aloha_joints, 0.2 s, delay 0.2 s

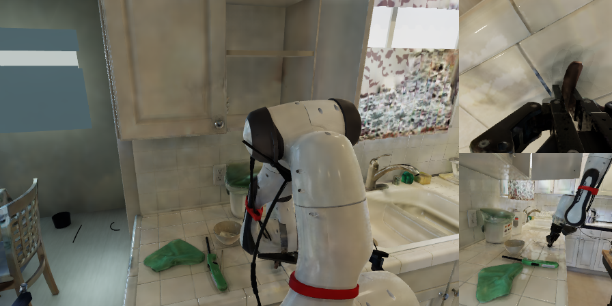R joints 8 20 -17 -148 9 184 12, 496 -116 23, 26 -14 -95, 48 88 0, 13. Camera -268 257 730, 92 -22 -31, -24 -97 0
[0.146, 0.356, -0.296, -2.577, 0.156, 3.206, 0.215, 0.14]

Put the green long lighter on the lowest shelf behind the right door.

[0.129, 0.372, -0.281, -2.568, 0.180, 3.224, 0.174, 0.34]
